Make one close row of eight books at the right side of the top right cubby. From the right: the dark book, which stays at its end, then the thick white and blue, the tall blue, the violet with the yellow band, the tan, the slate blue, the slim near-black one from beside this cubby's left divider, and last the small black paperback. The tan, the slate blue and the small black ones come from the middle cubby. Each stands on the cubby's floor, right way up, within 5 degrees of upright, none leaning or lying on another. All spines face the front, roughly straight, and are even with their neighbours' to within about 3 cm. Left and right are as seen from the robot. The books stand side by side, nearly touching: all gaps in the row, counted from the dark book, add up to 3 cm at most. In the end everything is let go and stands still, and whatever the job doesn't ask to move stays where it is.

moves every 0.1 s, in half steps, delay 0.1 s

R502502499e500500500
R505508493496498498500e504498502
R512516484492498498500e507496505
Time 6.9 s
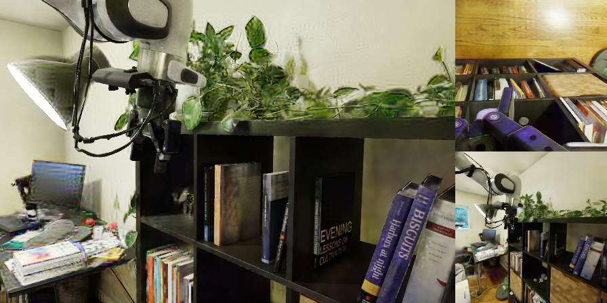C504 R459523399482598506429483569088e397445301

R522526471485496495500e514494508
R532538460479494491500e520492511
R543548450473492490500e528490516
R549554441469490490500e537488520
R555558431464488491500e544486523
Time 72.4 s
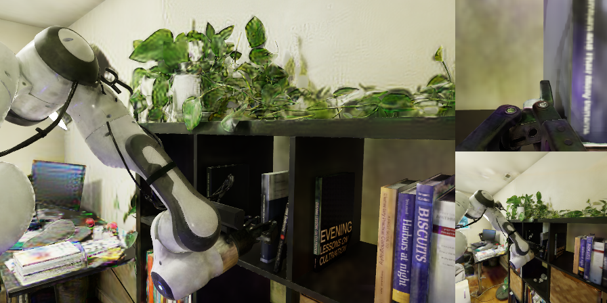C504 R532560453573478565567500426035e414479393

R510506501
R508506502
R505504501
R503504498
hold
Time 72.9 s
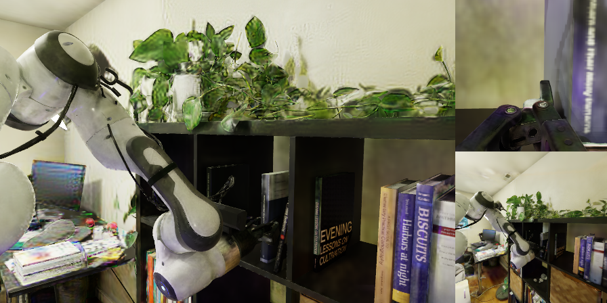C504 R533561454572478566567500426035e414480394

hold
hold
hold
hold
R499498498499502503465
R499498498499502503465
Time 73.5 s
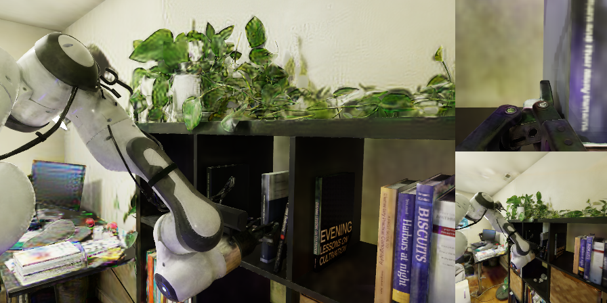C504 R534561454572479566567499426035e414481394

R497498499501500502465
R498496501500500500474
R497496499500500500474
R497496499500500500474
R497496499
R497496499
R497496499
R497496499
R494484497503500498490
R492472493506500494490
R487454489510500490490
R482436485514500485490e474492494
R483426482518500483490e471492494
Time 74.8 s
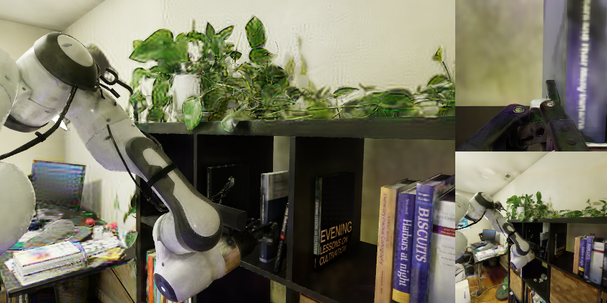C504 R533561454572479566567499426026e413481394

R484418481518502483490
R491432484517502485490
R497444488514502488490
R503450489512502489490
R506452490512502489490
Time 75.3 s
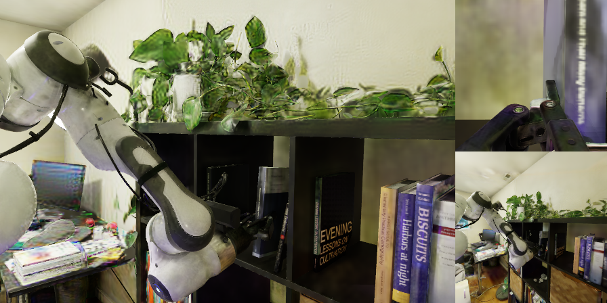C504 R530557452571474565568499426026e409480394

R506452490513502490490
R507452492513502490490
R505458493509500492490
R504472495506500494490
R501484497
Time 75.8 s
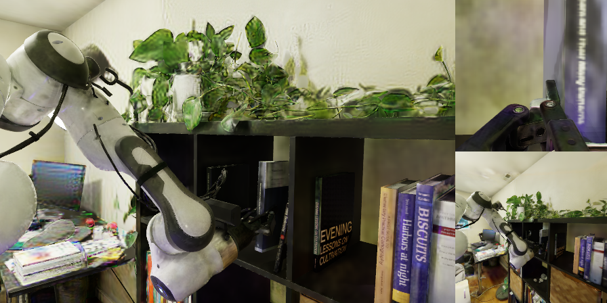C504 R531552451570468564567499426026e409480394

R497494499
R496500500
R497502502
hold
hold
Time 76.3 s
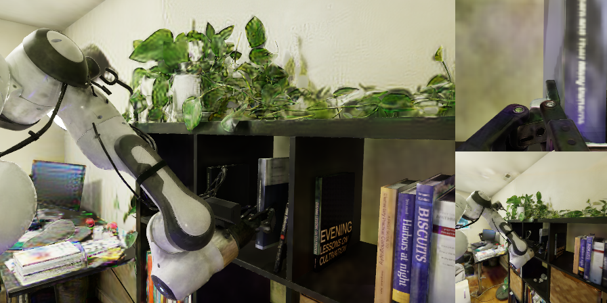C504 R531551451570467564567500426026e409480393

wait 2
R488502486
R473502474
R453500455
R436498442
R429496437
R426494432503498498490
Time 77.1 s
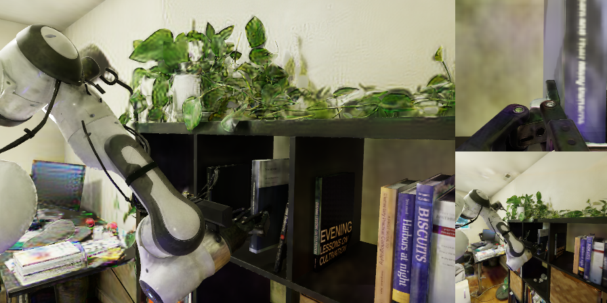C504 R525551445570467563567499426026e406478392

R427492429505496497490
R427492427507496496490
R448496447
R448496447504498495490
R446494446506496494490
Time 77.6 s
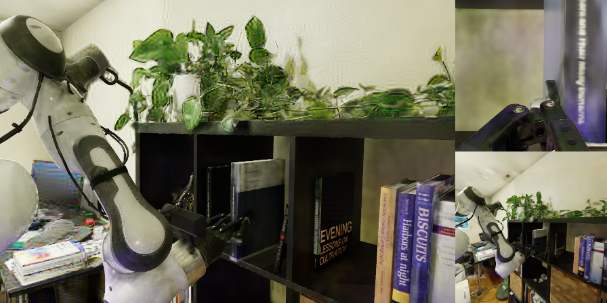C504 R512551433569465564568499427026e400475389

R439492438509496492490
R451494452506496494490
R449496449506496494490
R446496443508496493490
R439494434509496492490
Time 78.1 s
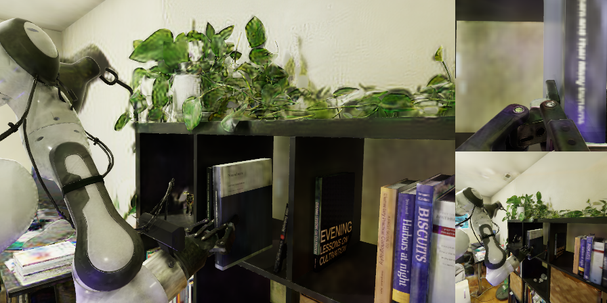C504 R503551423566460563569499427026e396475388

R452498449506496494490
R463500440504494495490
R474500432506496494490
R479500415506496494490
R506508411501496495490
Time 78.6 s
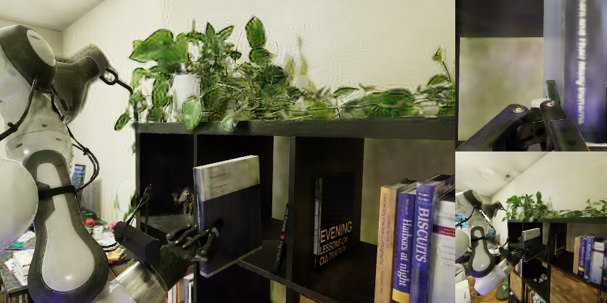C504 R495550411565455561569501427026e394477389

R533514414e508588553
R557516416496498498490
R550516439
R557514444
R563510445496494498490
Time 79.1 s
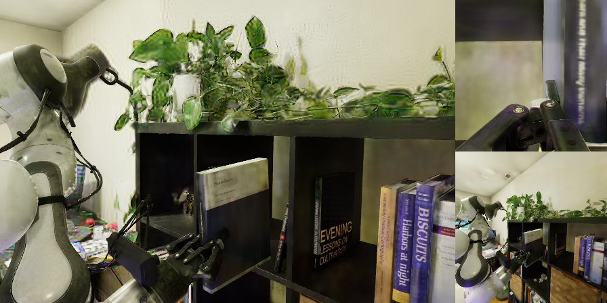C504 R499550396566455560568502427026e397484394

R575508438496494498490
R564510451495494499490
R571516452494492501490
R577520453492492502490
R584520446491490505490e560618539
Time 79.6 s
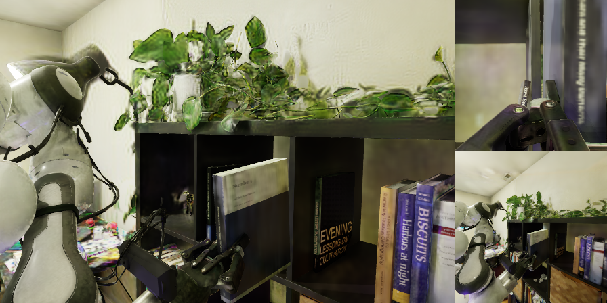C504 R508549386566455560568501427026e403494399

R572520456492492502490e547606533
R578520455490492503490
R582522455491490505490
R594522450490490506490
R579520457491492505490
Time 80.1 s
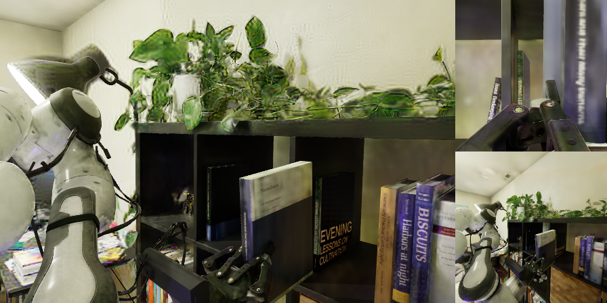C504 R519550378565456562569501428026e411505403

R589522462490494506490
R596522470491496508490
R608522474489496509490
R589520478492498509490
R592522495492500509490
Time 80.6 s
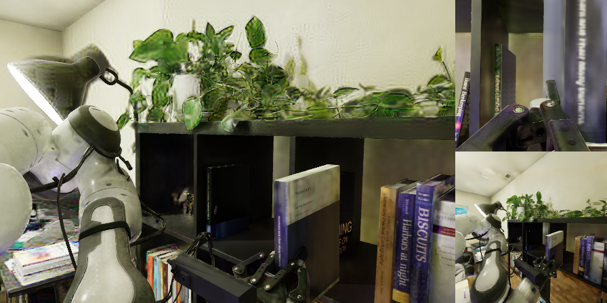C504 R532550374564459565571499429026e421514405

R595526512493502511490
R602526529491504512490e522518499
R583522523492504509490e520512498
R584522525490506506490
R587524526490508506490
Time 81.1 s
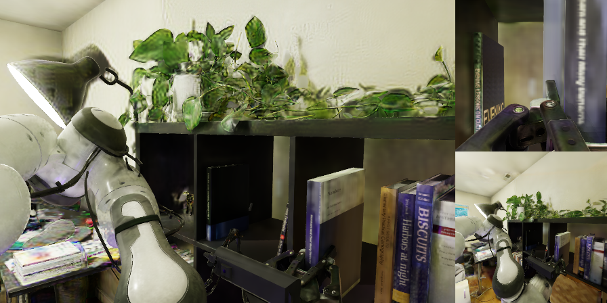C504 R544551380565462565571501430026e425516404

R589528527490508506490
R591528526490506506490
R585530520491506505490
R579530512491504505490
R572532504489504504490
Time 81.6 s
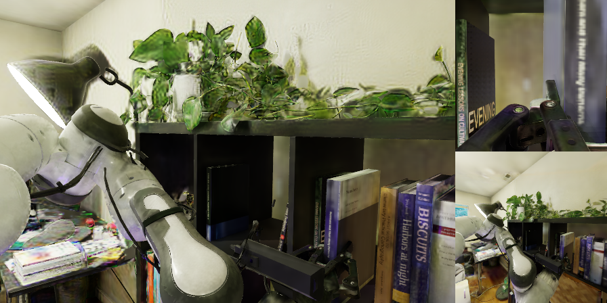C504 R555553387567463564569502428026e427515404

R563532501489504504490
R556532497489504504490
R549532497489502504490
R546534496487502505490
R545534497487502505490
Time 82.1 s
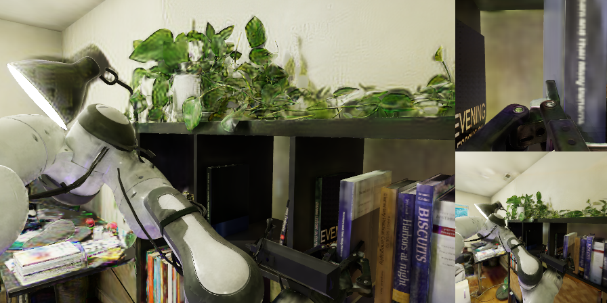C504 R561553390568463563569503427026e430515403

R544534495487502505490
R541532495487502505490
R537532492489500504490
R533530490489500504490
R530530487489500504490
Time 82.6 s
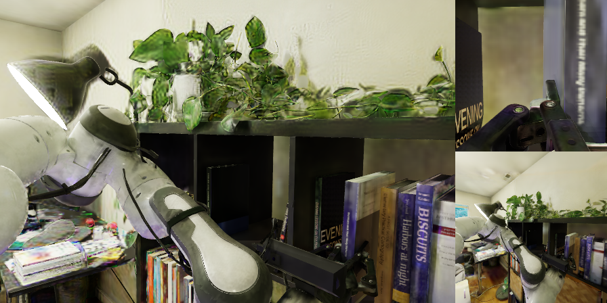C504 R564554391568463563569503427026e431515403

R527530487487502505490
R525530488487502505490
R525530488487500505490
R522526490490500503490
R517520493492500502490
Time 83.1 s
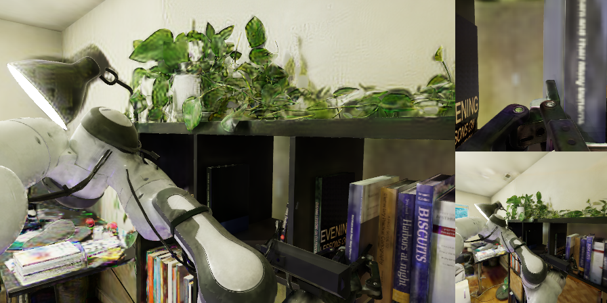C504 R565556391569466564568501427026e432517403

R512514493
R507508492
R504500491
R502496492
R502496492
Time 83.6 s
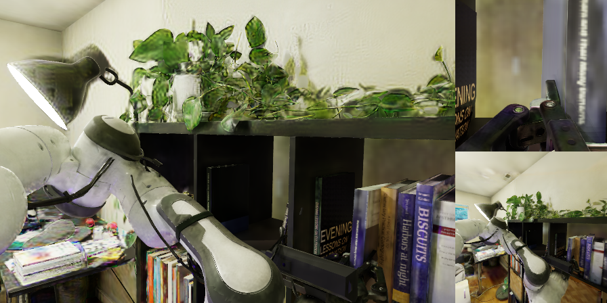C504 R567558391568468566569499428026e433520403

R502496492
R502496492
R502496492
R502496492
R500496493
R500496493
R500496493
R500496493
R499506491
R499518491499502503490
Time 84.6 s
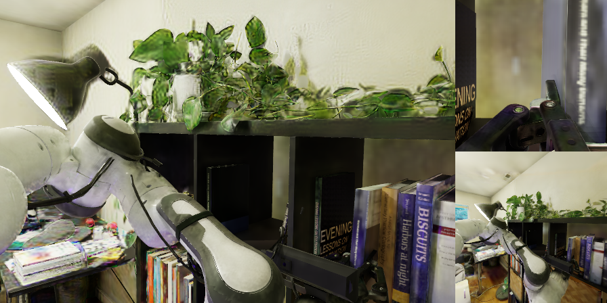C504 R567558391568468566569499428026e433520403

R499528491
R498536489498502504490
R498536489
R498536489
R498536489498502504522
R498536489498502504522
R498536489498502504522
R494534497497500502515
R486530512
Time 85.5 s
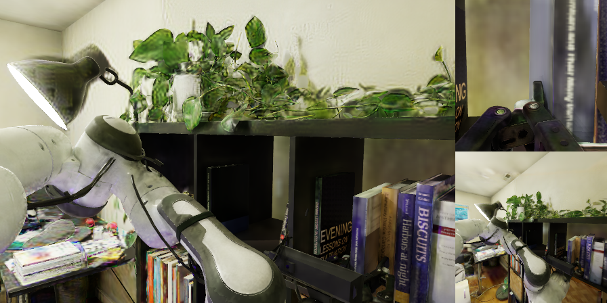C504 R569559387571469564567501426047e434520403

R485528518
R488520519
R492508518495496496500
R494500517497496495500
R496496514
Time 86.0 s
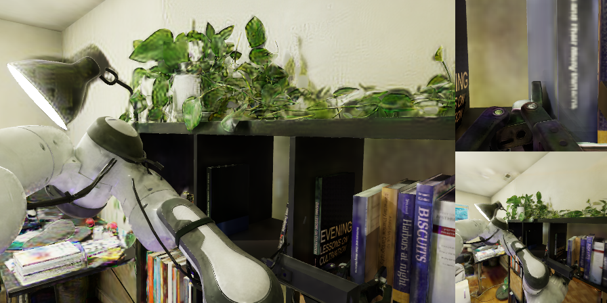C504 R567563388571471564567502426048e434521403

R496498509
R498500504
R484502488
R470506476498498501500
R449510456498498504500
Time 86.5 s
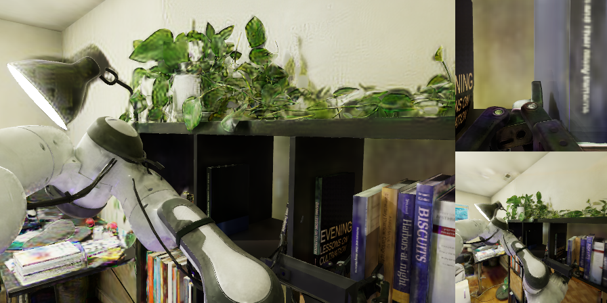C504 R566563389570470565568500427048e434521403

R432512438496496505500
R432510438496496505500
R437508444497496506500
R444506452498496508500e488506503
R460510470500496507500e492506502
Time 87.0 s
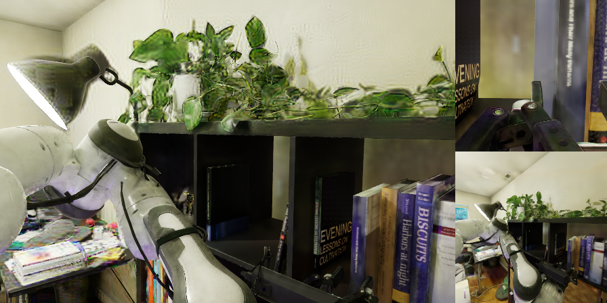C504 R557565380569472567569498427048e434522403

R471514482501496506500
R483518491501498506500
R490520494503498505500
R493514492502498503460
R498508492502498503460
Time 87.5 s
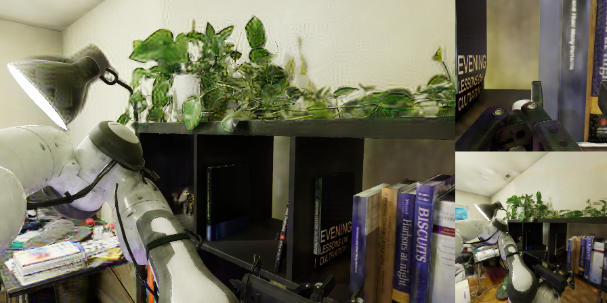C504 R553568378569474568570498428048e433522403

R499504491502500503460
R501502490501500502469
R499502491501500502485
R499502491501500502492
R499502491
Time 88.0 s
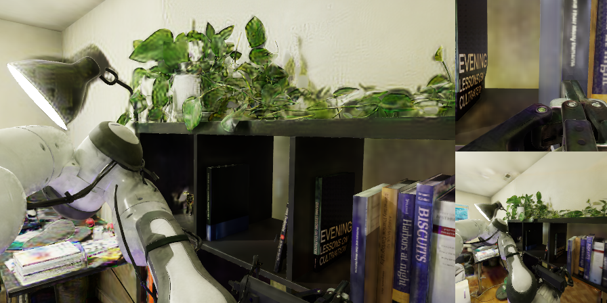C504 R553568378569474568570499428000e433523403

R500502493
R500502496
hold
hold
hold
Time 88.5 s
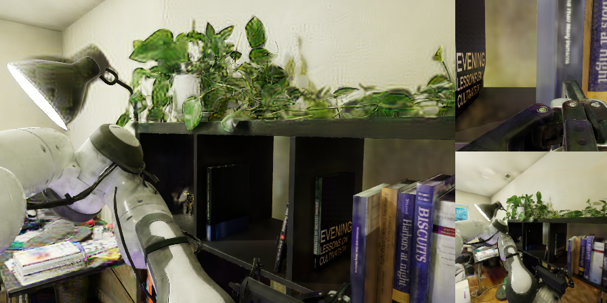C504 R553569377569474567570499428000e433524403

hold
R511502515
R522506526
R536510539
R548512546e514492496
R555510547e516492495
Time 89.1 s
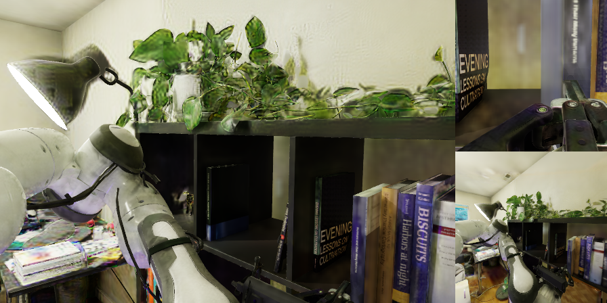C504 R554569380568473568571501429000e434524403

R558508545
R561508545494502501500
R563510549494502501500
R564510551491502501500
R563510553491502501500
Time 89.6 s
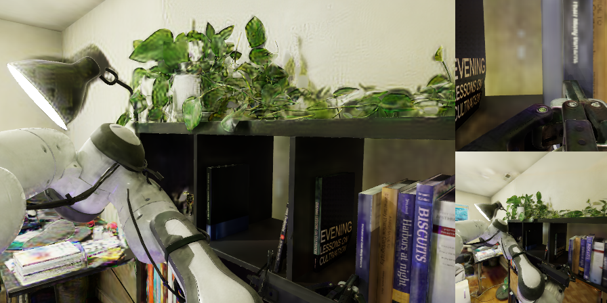C504 R561569387568471567571503429000e435524403

R561510550491502501500
R559510549491502501500
R545510538489500502500e512502497
R535510528488500500500e508502498
R511506507488500500500
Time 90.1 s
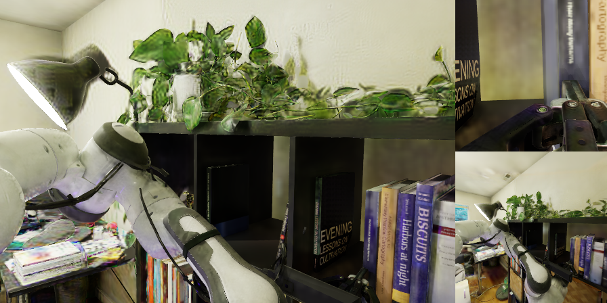C504 R568569393569470566570504429000e437523402

R491504489488500500500
R461494488488492503500
R432482491489484502500
R436482498490484503500
R445486532489476504522
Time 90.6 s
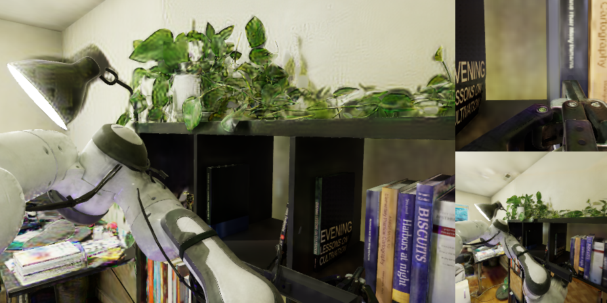C504 R564568391566470569573501431000e436524402

R458490566487470505522
R469490578489468504521
R473486585489464504508
R476488590489462504500e480536502
R479492584489464504500e484540500
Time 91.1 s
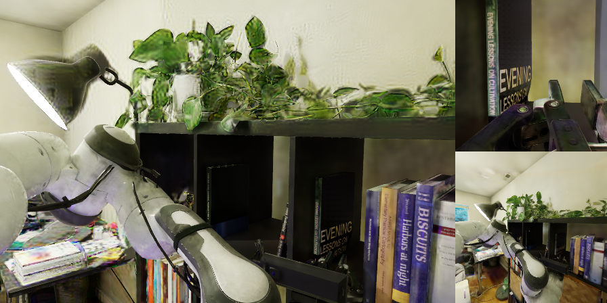C504 R556564401553472580583501445022e432525403

R482496580487466505500
R483502570486468504500
R485502562488474503500
R490502550488478503500
R493502543489482502500
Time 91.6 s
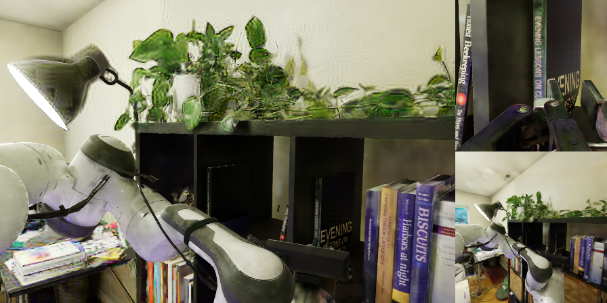C504 R552562414537474589592501462021e430530403

R496502533489486502500
R498502529490488503500e496518498
R499502526490490503500e496518498
R497502527489490502500
R495502528491488501500
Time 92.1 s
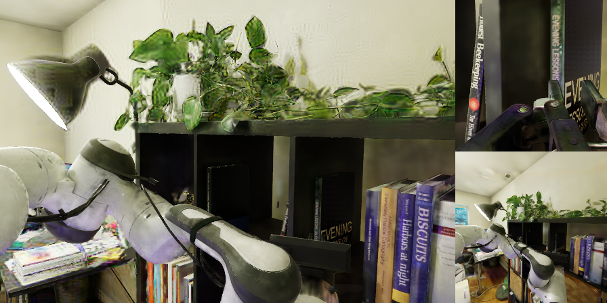C504 R551561418531475592595501468021e430532403

R496500525491490501500
R499502519491492501500
R503502512491496501500
R503502510491496501500
R502502508491498501500
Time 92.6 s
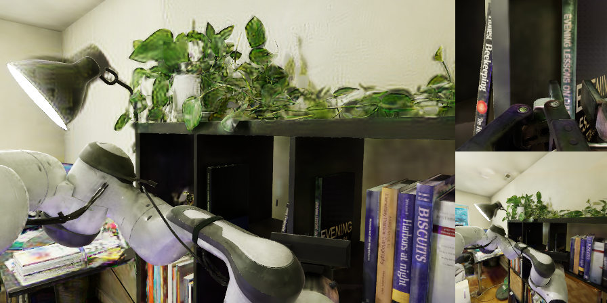C504 R550561421527476593596501472021e430534403

R504502507491498501500
R504502507491498501500
R504502507493498500500
R502502503
R501504502
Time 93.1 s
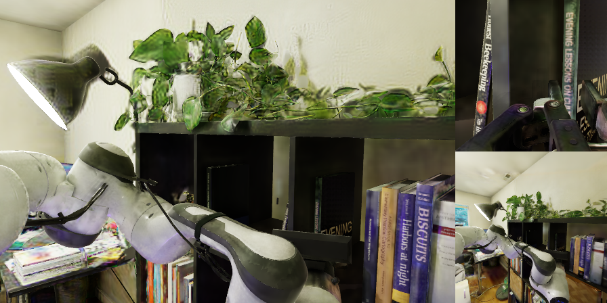C504 R550561422526479594596500473021e430534403

R501504502
hold
hold
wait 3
R510500510
R518500522
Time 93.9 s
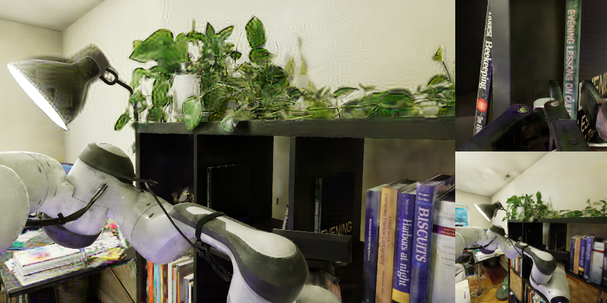C504 R550561422526480594597500474021e430534403

R525500534
R529498541
R523500531
R521500525
R522502517
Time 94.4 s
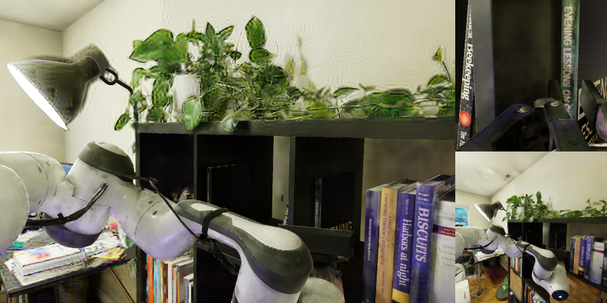C504 R553561428526480594596501474021e431534403

R518502511
R519502510
R521500509
R519500505
R522500501
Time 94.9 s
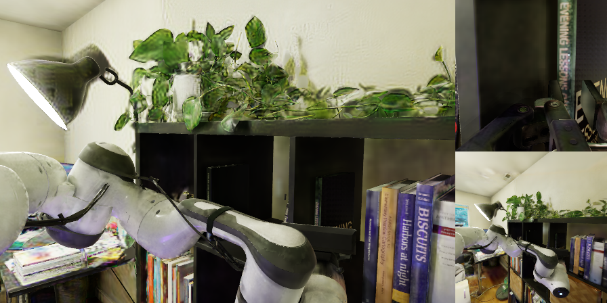C504 R556561431526480594596501473021e431534403

R521500497
R524502493
R528502493
R524502493
R519502496
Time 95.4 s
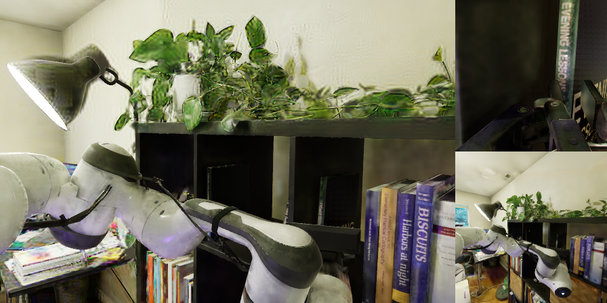C504 R558561431526480594596501473021e433535402

R512502497
R509502499
R507502500
R507502500
R506500499
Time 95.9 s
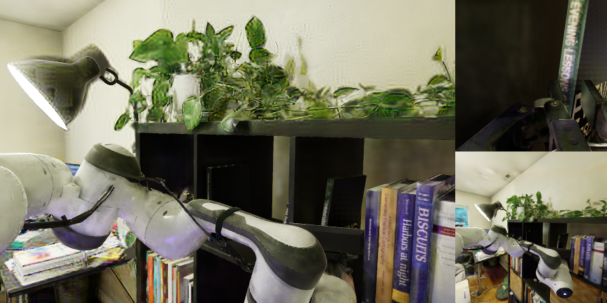C504 R559561430526480594596500473021e435535402

R505498497
hold
hold
R495498503
R495498503
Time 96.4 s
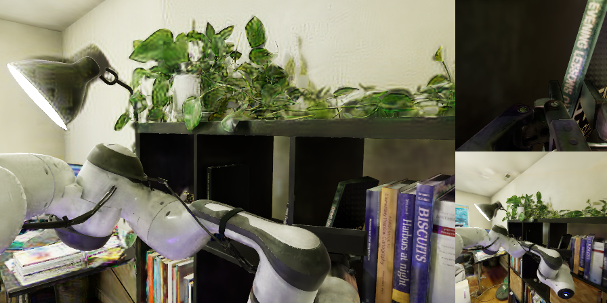C504 R561562430526480594596500473021e436535401

R495498503
R495498503
R500498507500500500514
R505498513500500500514
R511498519500500500514
R517500520
R520500523
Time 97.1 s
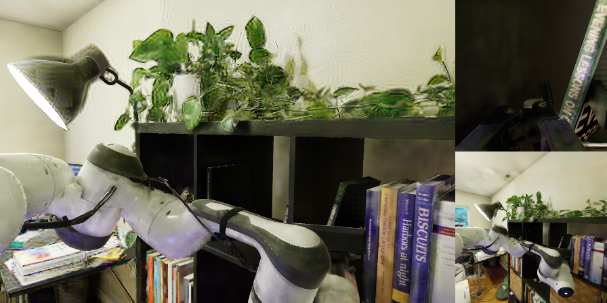C504 R561561432526479594596500474035e436535401

R522502522
R524502518
R526504517
R521504509
R518504503
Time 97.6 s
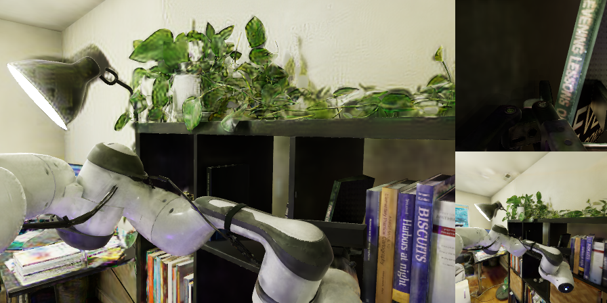C504 R563561436526479594596499474035e436535401

R516504495501508502464
R516502488501514502464
R521498481501526502465
R520496475501536502478
R508492463503542501480
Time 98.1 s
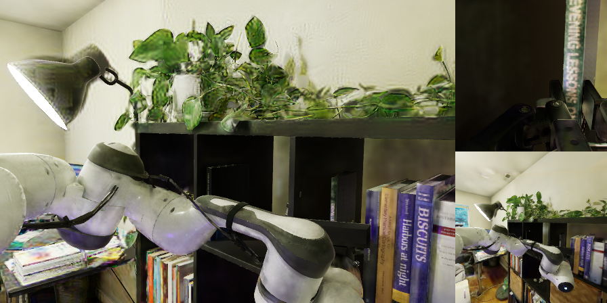C504 R567561435532480593595499467018e436534401

R495488452505546501483
R484486440507544500485
R482484425510544501486
R479484408510538501486
R476484396512532500490
